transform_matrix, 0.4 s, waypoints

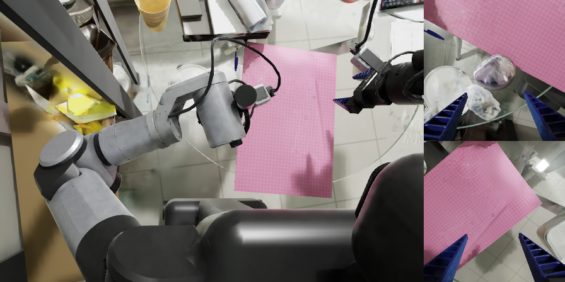R 352 -255 151, 22 25 -94, 75 -67 0, 84. L 274 54 106, 13 -28 -95, -90 -43 0, 90. Camera 139 194 880, 9 -13 -99, 1 -99 13
right matrix: 0.627 0.746 0.223 0.352 0.703 -0.666 0.251 -0.255 0.336 0.000 -0.942 0.151; gripper: 0.084
left matrix: 0.410 -0.903 0.130 0.274 -0.859 -0.430 -0.279 0.054 0.308 0.003 -0.952 0.106; gripper: 0.090

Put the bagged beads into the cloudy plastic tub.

right matrix: 0.628 0.744 0.228 0.354 0.699 -0.669 0.255 -0.257 0.342 -0.001 -0.940 0.153; gripper: 0.085
left matrix: 0.408 -0.904 0.131 0.276 -0.859 -0.428 -0.279 0.048 0.309 0.001 -0.951 0.101
